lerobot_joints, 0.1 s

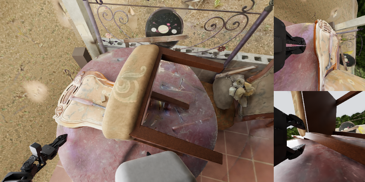R joints 37 -33 55 -113 -93 -33 29, 186 1 71, 87 49 -9, -12 3 -99, 67. L joints 103 78 35 -84 79 -43 -24, 287 571 60, 80 -26 -55, -32 -95 -1, 0. Camera 158 11 960, 47 7 -88, 3 -100 -6
{"right_j1.pos": 36.7, "right_j2.pos": -32.5, "right_j3.pos": 55.1, "right_j4.pos": -112.9, "right_j5.pos": -93.4, "right_j6.pos": -32.7, "right_j7.pos": 29.2, "right_grip.pos": 73, "left_j1.pos": 102.8, "left_j2.pos": 77.7, "left_j3.pos": 34.9, "left_j4.pos": -83.8, "left_j5.pos": 79.0, "left_j6.pos": -42.7, "left_j7.pos": -23.8, "left_grip.pos": 0}

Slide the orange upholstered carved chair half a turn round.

{"right_j1.pos": 36.7, "right_j2.pos": -32.6, "right_j3.pos": 55.1, "right_j4.pos": -112.9, "right_j5.pos": -93.4, "right_j6.pos": -32.7, "right_j7.pos": 29.2, "right_grip.pos": 74, "left_j1.pos": 102.5, "left_j2.pos": 79.2, "left_j3.pos": 36.5, "left_j4.pos": -84.8, "left_j5.pos": 78.7, "left_j6.pos": -40.4, "left_j7.pos": -22.0, "left_grip.pos": 0}
